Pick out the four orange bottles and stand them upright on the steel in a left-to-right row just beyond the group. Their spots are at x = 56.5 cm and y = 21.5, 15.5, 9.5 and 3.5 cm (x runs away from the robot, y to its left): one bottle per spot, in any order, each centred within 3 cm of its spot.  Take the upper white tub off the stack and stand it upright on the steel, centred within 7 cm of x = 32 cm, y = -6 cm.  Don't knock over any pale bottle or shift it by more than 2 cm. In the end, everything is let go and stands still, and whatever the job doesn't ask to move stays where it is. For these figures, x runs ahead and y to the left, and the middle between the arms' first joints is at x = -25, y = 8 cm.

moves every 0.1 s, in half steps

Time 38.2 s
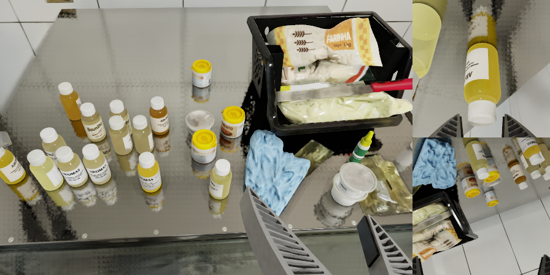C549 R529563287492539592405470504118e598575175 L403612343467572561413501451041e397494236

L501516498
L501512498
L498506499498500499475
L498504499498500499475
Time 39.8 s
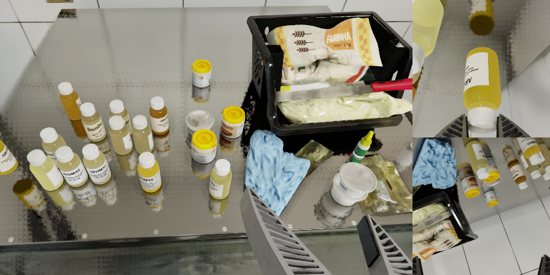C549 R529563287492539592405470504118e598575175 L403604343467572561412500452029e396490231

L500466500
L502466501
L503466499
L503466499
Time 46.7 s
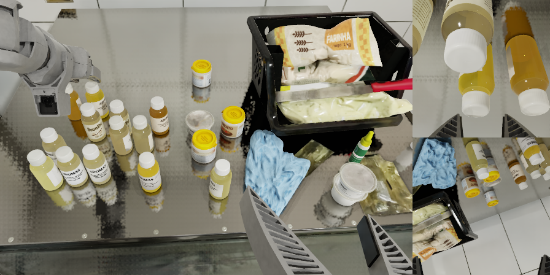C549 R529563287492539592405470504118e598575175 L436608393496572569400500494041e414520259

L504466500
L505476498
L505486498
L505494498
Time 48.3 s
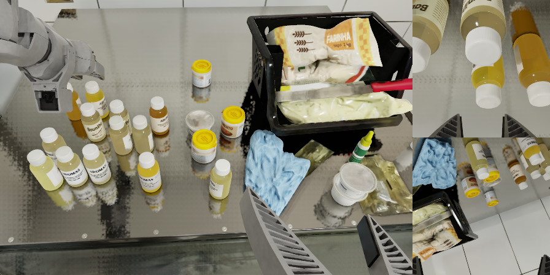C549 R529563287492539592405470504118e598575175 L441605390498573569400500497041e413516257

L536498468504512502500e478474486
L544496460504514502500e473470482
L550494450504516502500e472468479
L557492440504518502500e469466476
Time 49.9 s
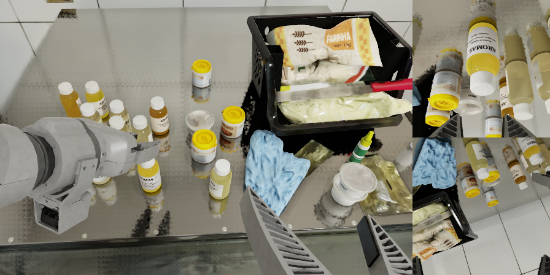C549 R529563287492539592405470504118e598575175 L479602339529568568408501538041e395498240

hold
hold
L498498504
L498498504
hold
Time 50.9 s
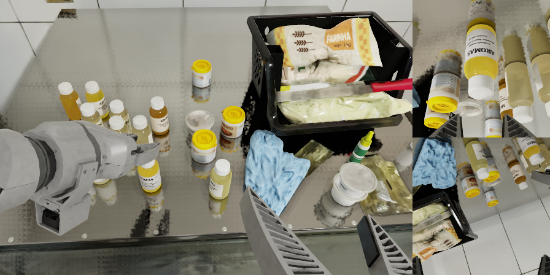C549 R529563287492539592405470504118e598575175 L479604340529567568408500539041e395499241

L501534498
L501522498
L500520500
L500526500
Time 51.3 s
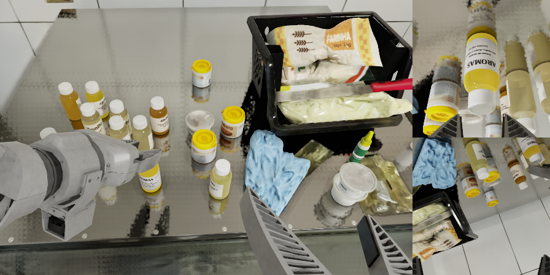C549 R529563287492539592405470504118e598575175 L479609340529567568408500539041e396501243

L500524500
L501520498
L500516500
L500514500
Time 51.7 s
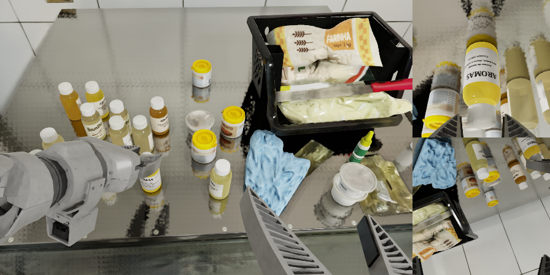C549 R529563287492539592405470504118e598575175 L479612340529567568408501539041e396503245

L500510500
L500506500500500500475
L500502500500500500475
L500502500500500500488
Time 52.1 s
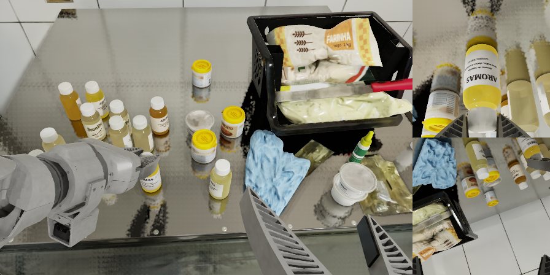C549 R529563287492539592405470504118e598575175 L479613340529567568408501539029e396503245

L500502500500500500488
L500502500500500500488
L500490500
L500478500
L498468499
L500464500
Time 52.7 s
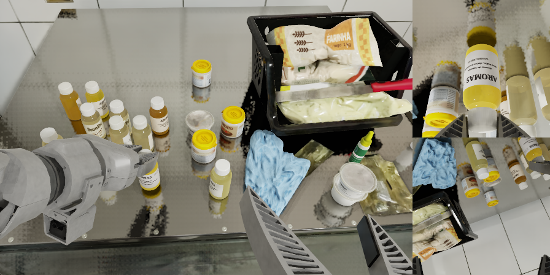C549 R529563287492539592405470504118e598575175 L479610339529568568408500539029e396501244

L502464501
L502464501
L502472501
L499472502
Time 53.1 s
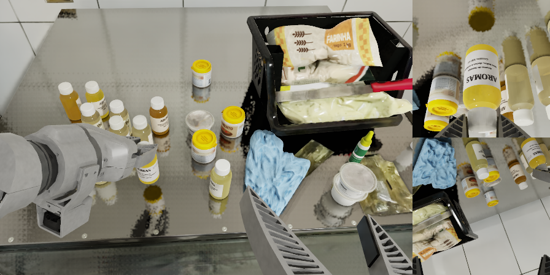C549 R529563287492539592405470504118e598575175 L479605339528568568408500539029e395499241

L500468500
L502464501
L502464501
L502466501
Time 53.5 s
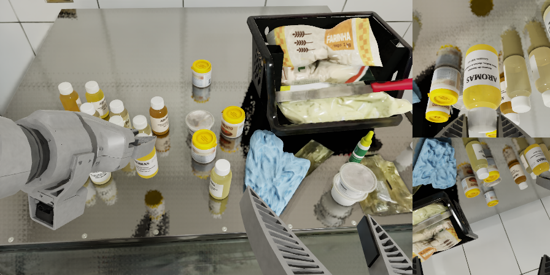C549 R529563287492539592405470504118e598575175 L479599340528568568408500539029e395496238

L502464501
L501472498
L501472498
L503468499
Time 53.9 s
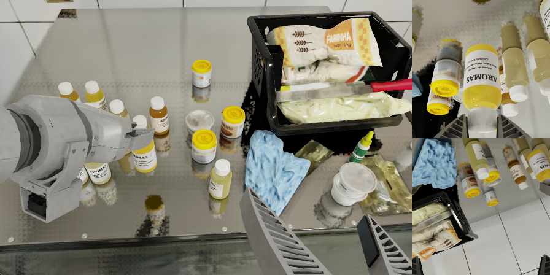C549 R529563287492539592405470504118e598575175 L479594340528568568408500539029e394494236

L502464501
L502464501
L503464499
L503464499
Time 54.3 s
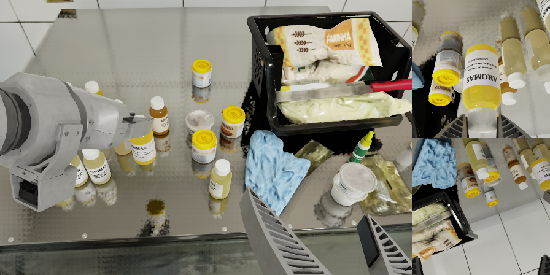C549 R529563287492539592405470504118e598575175 L479588340528568568408500539029e394493233

L501472498
L501484498
L503492499
L503494499
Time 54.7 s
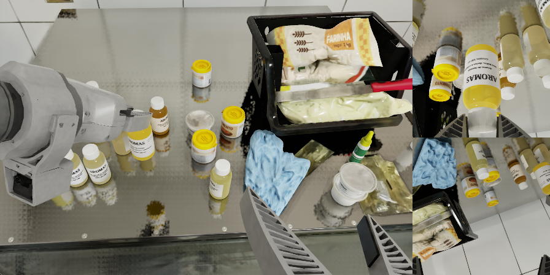C549 R529563287492539592405470504118e598575175 L479585340528567568408500539029e394492232

L503496497
L503496497
L503496497
hold
hold
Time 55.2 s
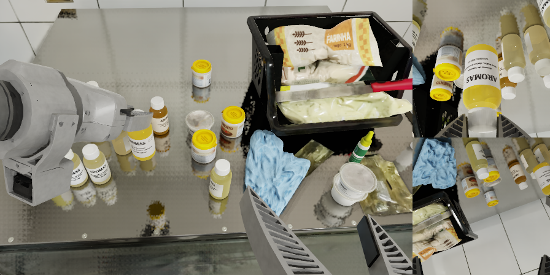C549 R529563287492539592405470504118e598575175 L479585340529567568408500539029e394492232

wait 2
L498500505e501502503
L493500521500496500490e506504507
L483502543500492500490e514508517
L475506561499488502490e524512526
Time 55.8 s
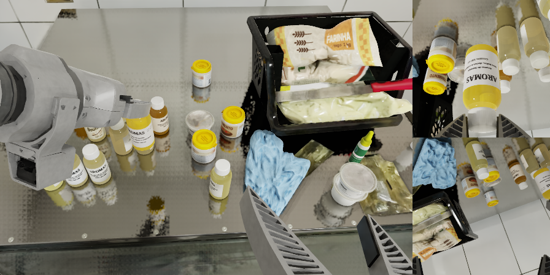C549 R529563287492539592405470504118e598575175 L477583346527567569406501535029e396493234

L466510577499486502490e531518533
L462512588498484504490e538522538
L457512593497482503490e543526541
L456512594497482501490e545530542
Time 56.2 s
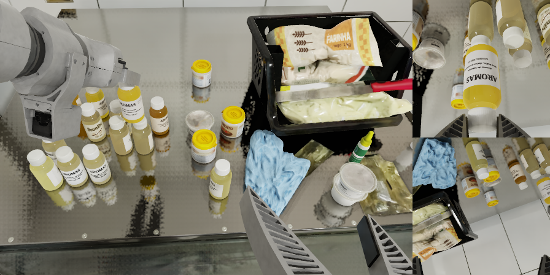C549 R529563287492539592405470504118e598575175 L469583364518568572403500524029e403497241

L452512595499482502490e547534542
L455512587499482502490e548538541
L458512580499484502490e549540539
L460512572499484502490e548542536
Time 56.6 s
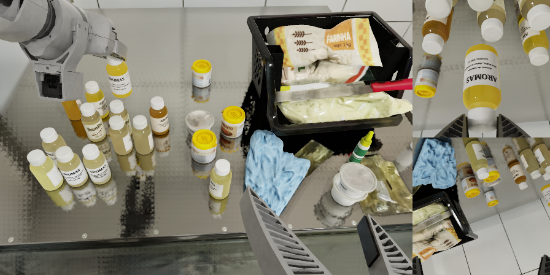C549 R529563287492539592405470504118e598575175 L460583382509567573401500512029e412504248

L464512563500486500490e545542531
L470510553500488500490e543538527
L477508542500490500490e539536521
L484508532500492500490e531532518
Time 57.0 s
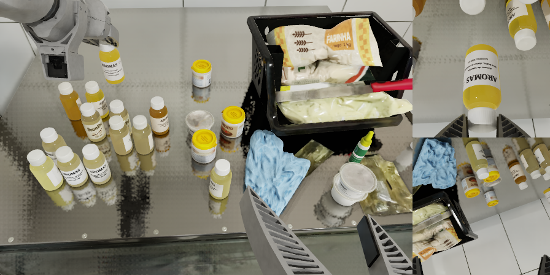C549 R529563287492539592405470504118e598575175 L454583392503567574400501503029e419510253

L486508522500494500490e523524512
L493508512e514516508
L498506504e507508503
L500506500
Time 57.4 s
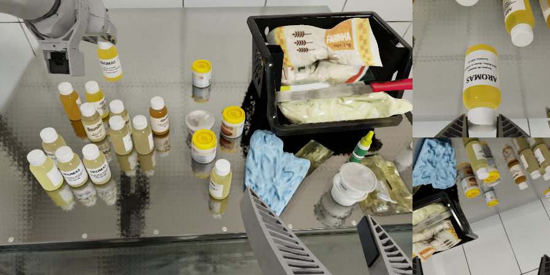C549 R529563287492539592405470504118e598575175 L452584395501567574400501501029e422513254

L500504500
L498504499
L498504499
L500504500
hold
L500514500
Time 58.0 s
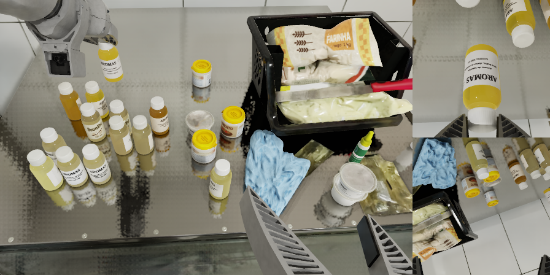C549 R529563287492539592405470504118e598575175 L453584394501567574400501501029e422513254

L497524501
L497530501
L497528503
L497528503
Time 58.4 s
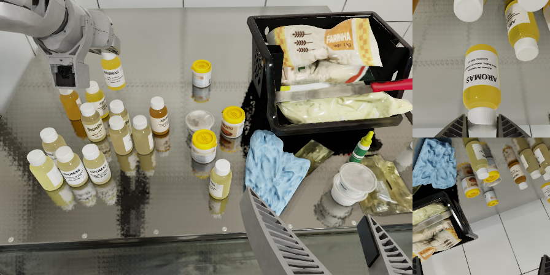C549 R529563287492539592405470504118e598575175 L453590394502567574400501501029e421514255

L497528503
L497518503
L497518503
L497522503
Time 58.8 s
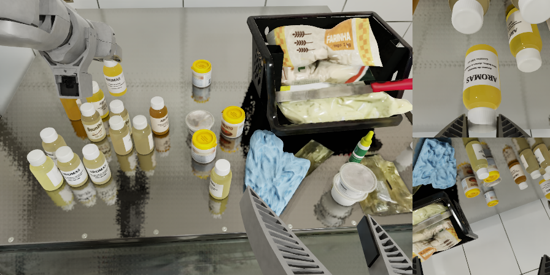C549 R529563287492539592405470504118e598575175 L453595394502567574400501501029e420515256

L497528503
L498528504
L497528503
L497530503
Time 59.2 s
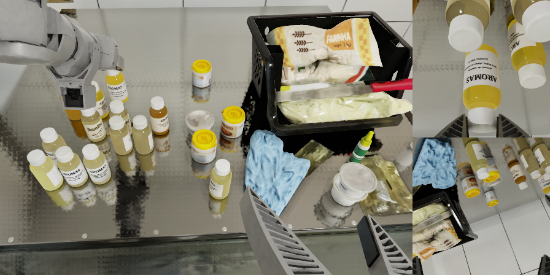C549 R529563287492539592405470504118e598575175 L453601394502567574400501501029e419517257

L497518503
L498518504
L498522505
L497528503
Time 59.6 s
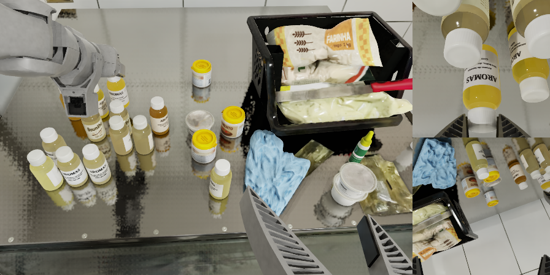C549 R529563287492539592405470504118e598575175 L453606394502567574400501501029e419519258

L499528502
L499528502
L498526504
L497518503
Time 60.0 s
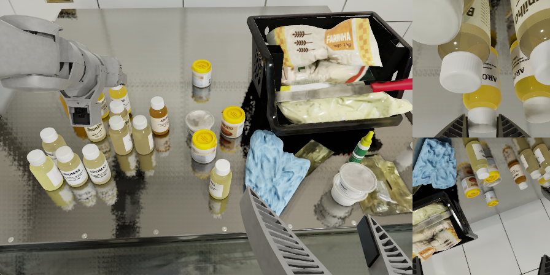C549 R529563287492539592405470504118e598575175 L453611394502567574400501501029e419521259

L497514503
L498512504
L498508504502500501515
L499502502502500501515
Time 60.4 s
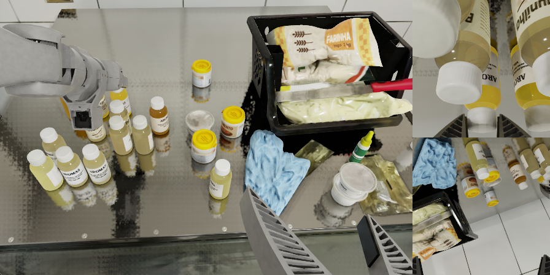C549 R529563287492539592405470504118e598575175 L453613394502567574400501501035e419522260

L499502502499500502512
L497498503
hold
hold
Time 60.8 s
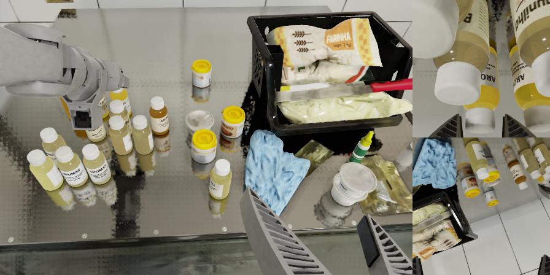C549 R529563287492539592405470504118e598575175 L452613394501567574400501501041e419522260

hold
L500486500
L499474502
L499466502
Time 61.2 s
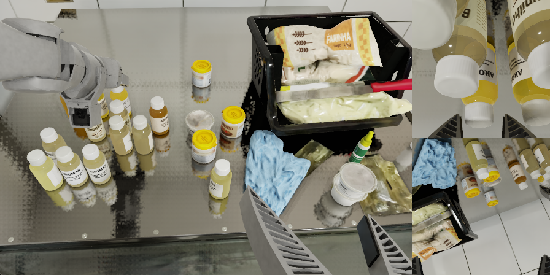C549 R529563287492539592405470504118e598575175 L452611394501567574400500501041e419521259

L500466500
L503466499
L502466501
L502474501
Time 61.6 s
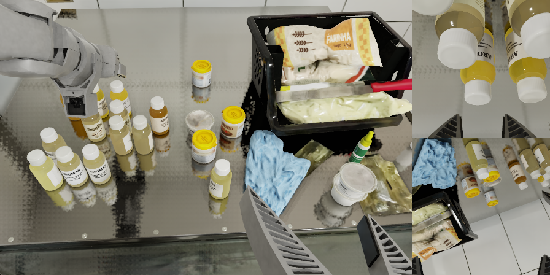C549 R529563287492539592405470504118e598575175 L452605395501567574400500501041e419519258

L503488499
L503496497
L503498497
L503498497
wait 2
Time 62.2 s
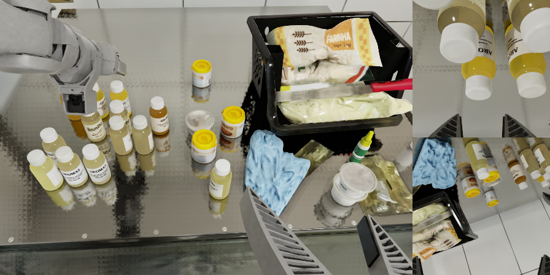C549 R529563287492539592405470504118e598575175 L452604395501567574400500501041e419518258

hold
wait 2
L534500487500510500500e495492496
L610502454500534500500e488476488
L662500420502554501500e484464482
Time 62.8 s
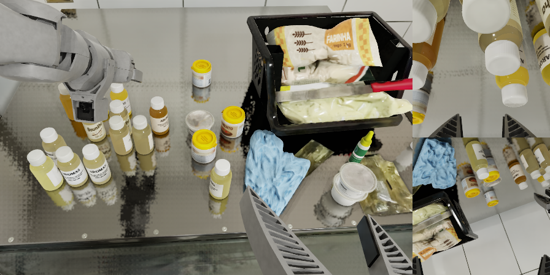C549 R529563287492539592405470504118e598575175 L467605388513568572401500517041e418516257

L634498423503546499500e486468483
L559494465501522498500e491484492
L511492496
L497496503
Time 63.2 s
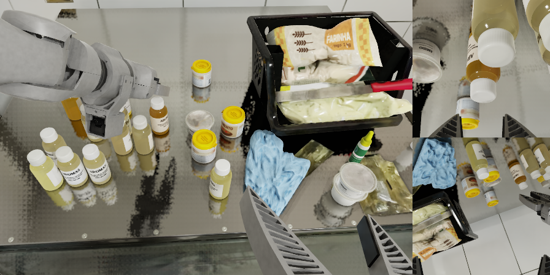C549 R529563287492539592405470504118e598575175 L480604380524567570405501531041e417513255

L498498504
hold
hold
hold
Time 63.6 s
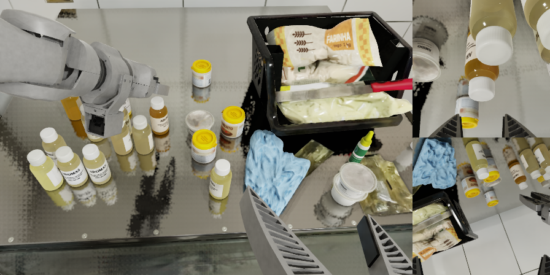C549 R529563287492539592405470504118e598575175 L479604380524567570405501532041e417513255

hold
L500512500
L500524500
L500528500
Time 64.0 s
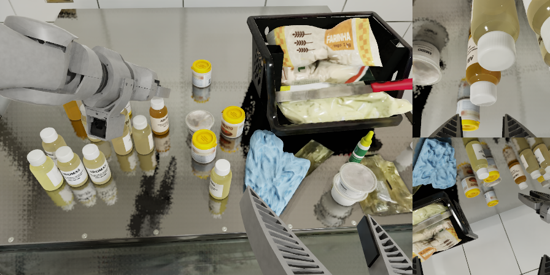C549 R529563287492539592405470504118e598575175 L480606380524567570405501532041e417514255

L497530501
L498530499
L498526499
L497520501
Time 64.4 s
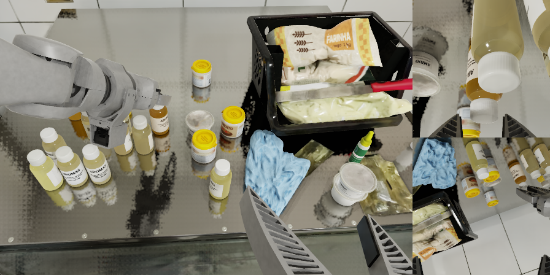C549 R529563287492539592405470504118e598575175 L480611380524567570405501532041e417516256

L497518503
L497514501
L497510501
L497506501502498501475
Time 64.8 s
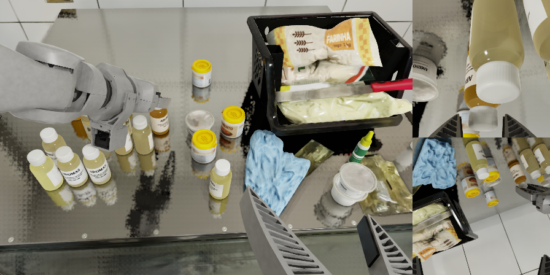C549 R529563287492539592405470504118e598575175 L480613380524567570405501532035e416517257

L497504501502498501475
L497504501500500500488
L497504501499500502488
L496504500499500502488
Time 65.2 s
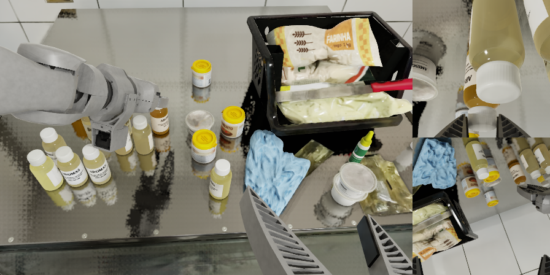C549 R529563287492539592405470504118e598575175 L480613381524567570405501532029e417517257

L498492499
L498480499
L498470499
L501464503
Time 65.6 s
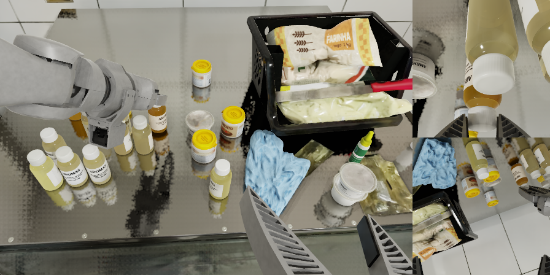C549 R529563287492539592405470504118e598575175 L479610380523567570405499532029e417515256

L504462502
L502464501
L503476499
L504488500
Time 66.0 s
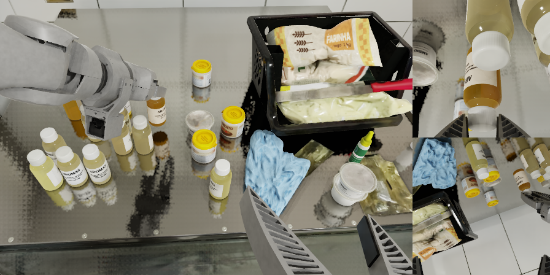C549 R529563287492539592405470504118e598575175 L479606380523567570405499532029e417513255

L504494500
L504494500
L503494499
L503494499
L503496499
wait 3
L493502510500496500490
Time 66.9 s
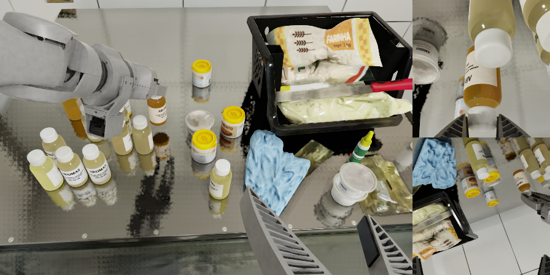C549 R529563287492539592405470504118e598575175 L479604381523567570405500531029e417513255

L485506520500490500490
L482510521500488500490
L485512520500490500490
L483512523500490500490
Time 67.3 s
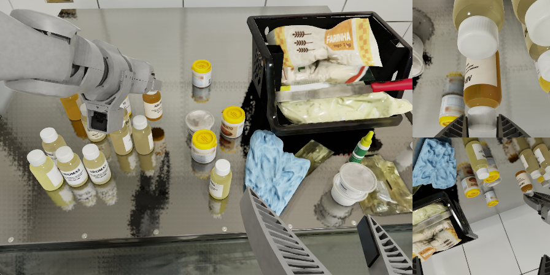C549 R529563287492539592405470504118e598575175 L475605385518567572403501524029e419516256

L483512523500490500490
L482514521499490502490
L485512515499490502490
L486514516500492500490
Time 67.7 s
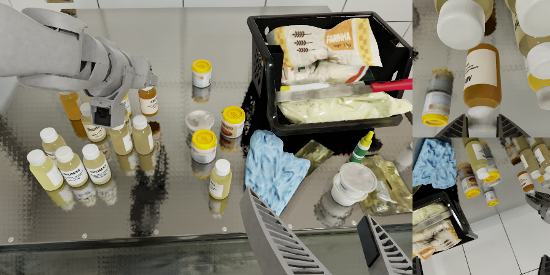C549 R529563287492539592405470504118e598575175 L472606390513567573402501517029e422519258

L485516520500492500490
L482518521499490502490
L483520519499490502490
L483520519499490502490
